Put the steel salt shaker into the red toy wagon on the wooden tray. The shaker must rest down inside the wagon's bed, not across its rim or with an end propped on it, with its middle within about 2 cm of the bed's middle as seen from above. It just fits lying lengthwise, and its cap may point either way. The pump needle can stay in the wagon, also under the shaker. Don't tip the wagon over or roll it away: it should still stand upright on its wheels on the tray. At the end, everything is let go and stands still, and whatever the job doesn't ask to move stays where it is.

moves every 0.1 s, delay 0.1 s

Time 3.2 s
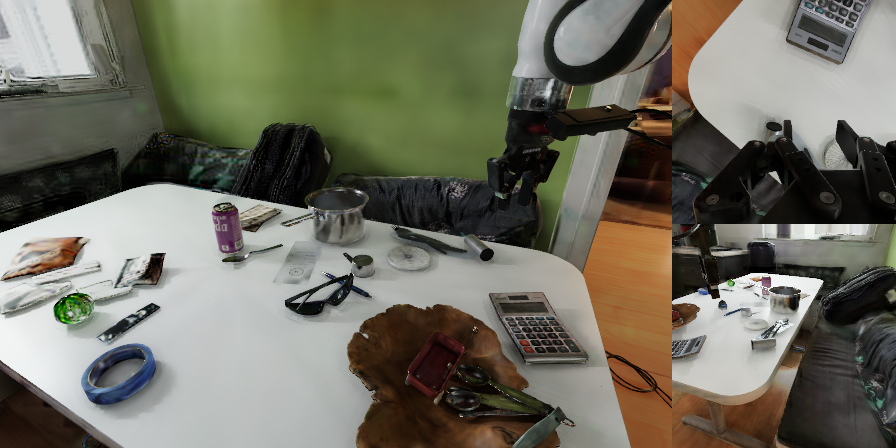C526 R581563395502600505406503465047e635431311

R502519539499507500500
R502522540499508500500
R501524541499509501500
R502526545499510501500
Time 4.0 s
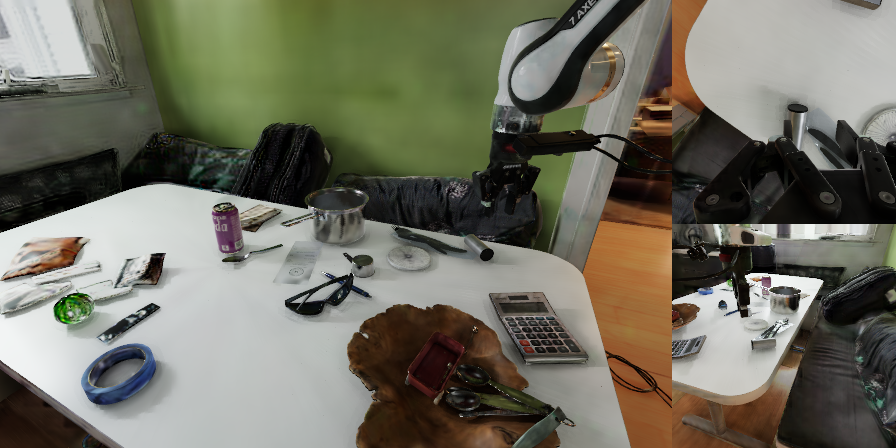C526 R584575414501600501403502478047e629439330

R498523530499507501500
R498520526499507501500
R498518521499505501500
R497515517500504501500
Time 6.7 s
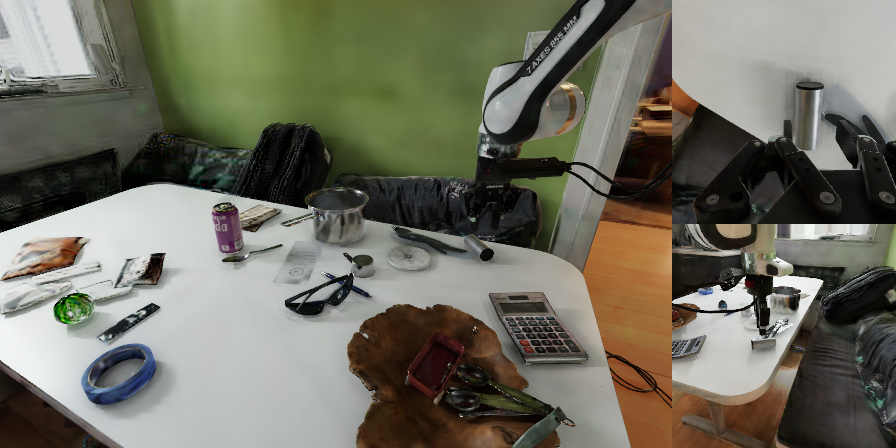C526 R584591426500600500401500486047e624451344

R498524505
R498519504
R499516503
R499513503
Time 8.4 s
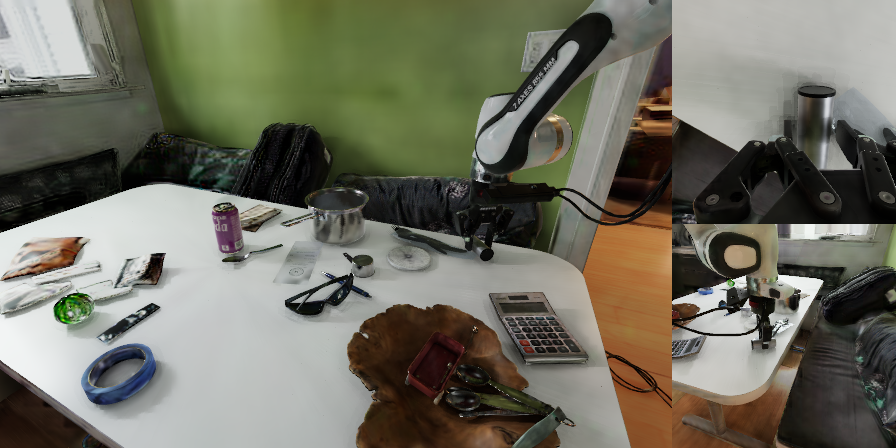C526 R583604428500600499401500486046e621459351

R501500500501498500460
R501500500500499500465
R502500500500499500468
R502500500500499500468
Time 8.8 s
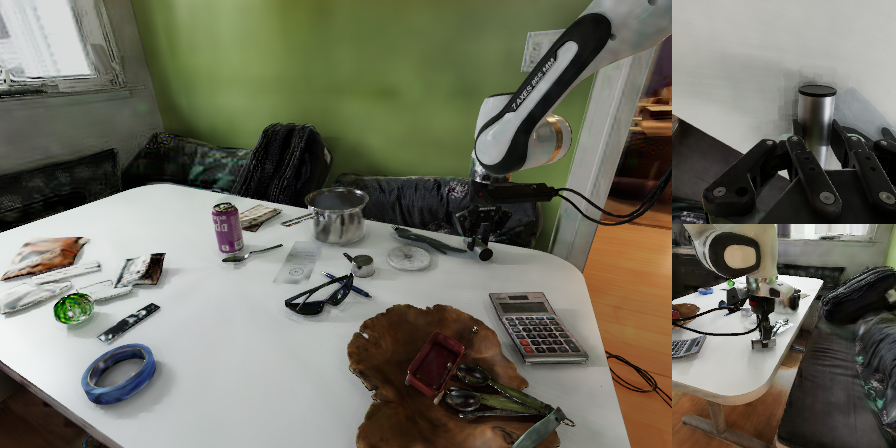C526 R583604428500600500401500485031e621459351

R502500500500499500469
hold
hold
hold
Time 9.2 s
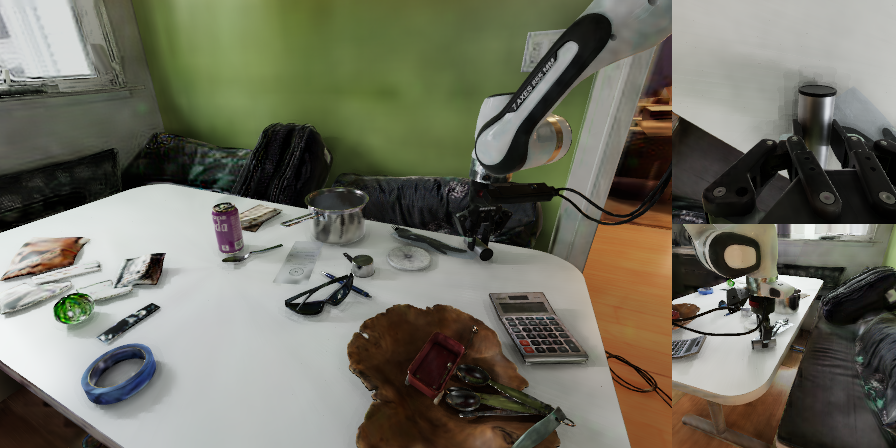C526 R583604428500600500401500484031e621459351

hold
R501493499
R500485498
R497469494
R494453489
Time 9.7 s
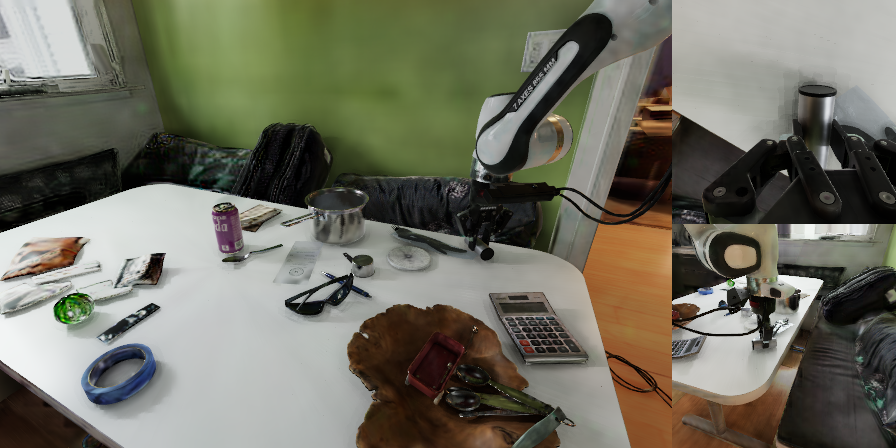C526 R583603428500600500401500484031e621458350

R487442473
R482436454
R479444442497505500490
R479454437497510500490
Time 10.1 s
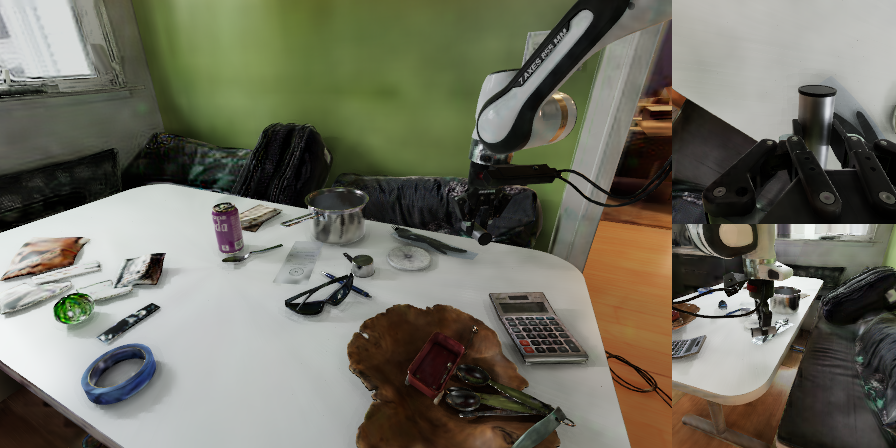C526 R579591426499600502401499483031e622452344

R481464437498513500490
R483472438498515501490
R483476440498516502490
R482477442498517502490
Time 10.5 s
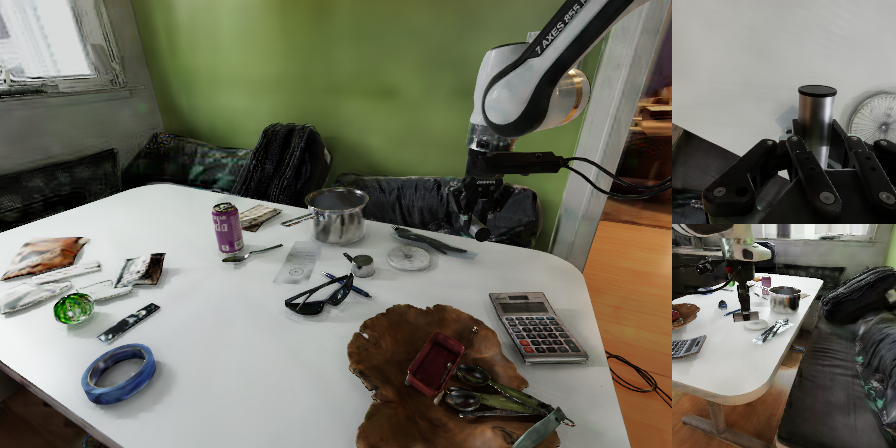C526 R572582412499600502400499492031e623444334

R481479443499517503490
R479480444500517504490
R479482444500517504490
R479484444500518504490
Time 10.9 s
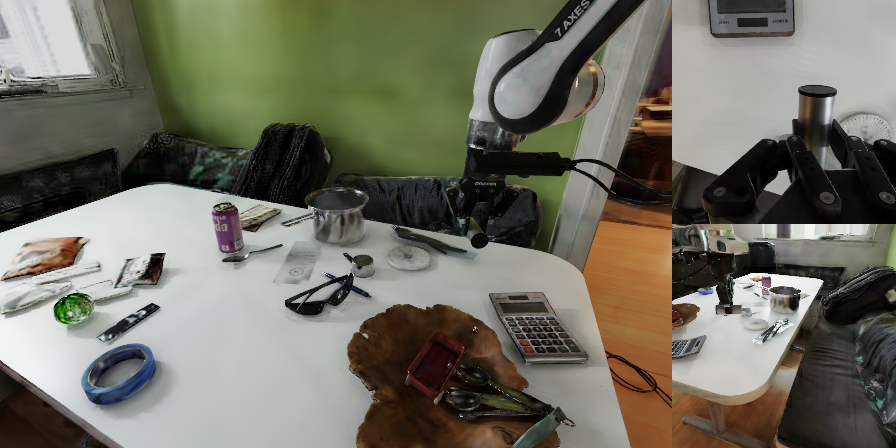C526 R566579399498600502400497505031e623439326

R480485444500518504490
R480485445500518504490
R480487445500517504490
R480487445500517504490
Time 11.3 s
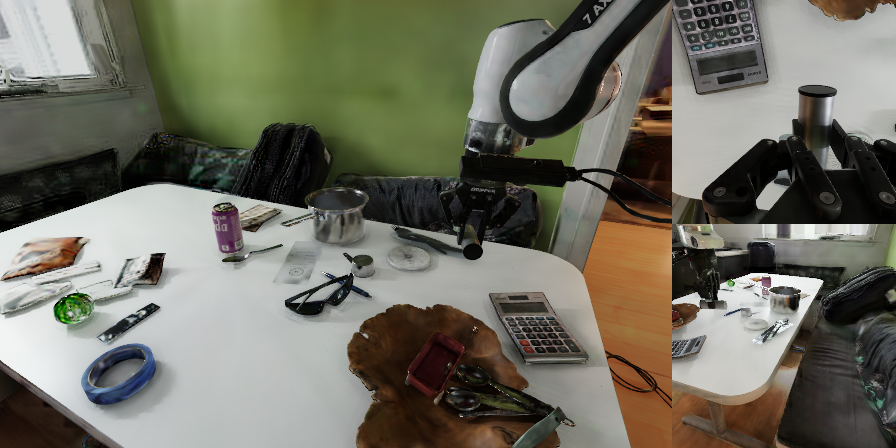C526 R559577385495600503402495519031e624436319

R480488446500517503490
R481489446501517503490
R481490447501517503490
R482491449501517503490
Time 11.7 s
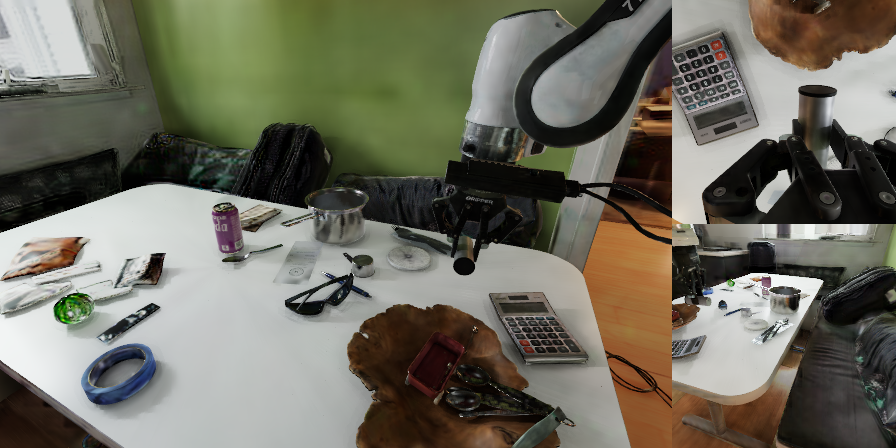C526 R552575371493600504406492533031e624434313

R483493449501517503490
R483494450501517503490
R483495451501516503490
R483496453501516502490
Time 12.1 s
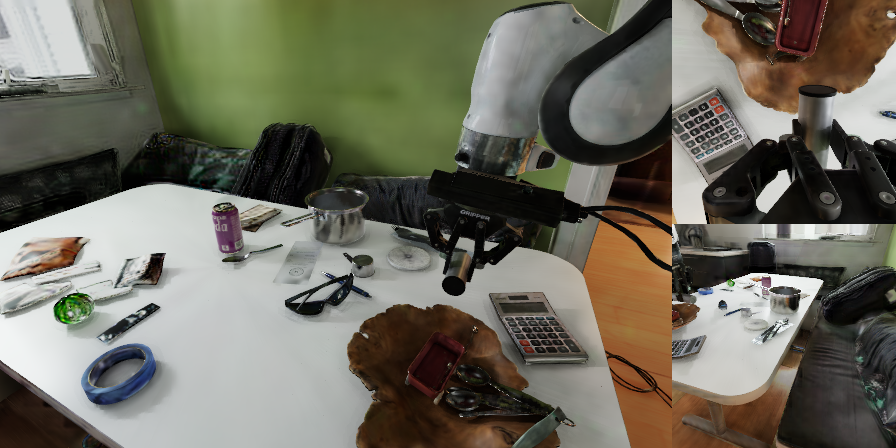C526 R545575358491599505412490546031e624433309

R485497457501515502490
R488497463501513502490
R491497469501511502490
R494498475501510502490
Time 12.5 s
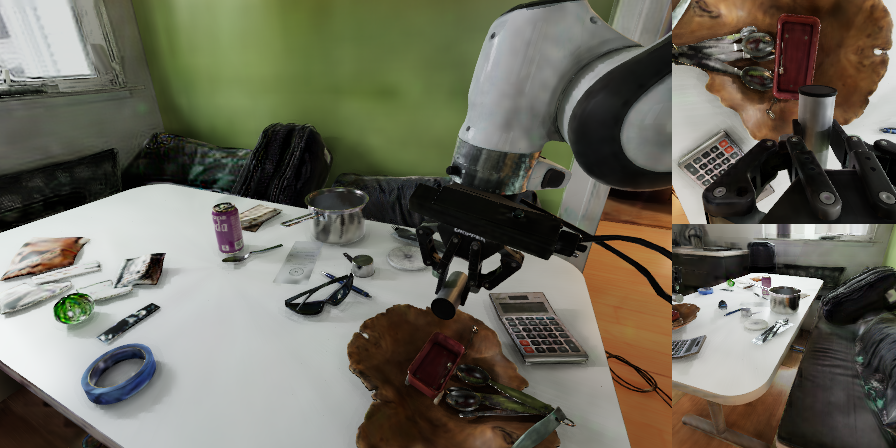C526 R539576346490599507418488556031e623433307

R497497483501508501490
R498499485501506501490
R498500487500504501490
R498501487500503501490
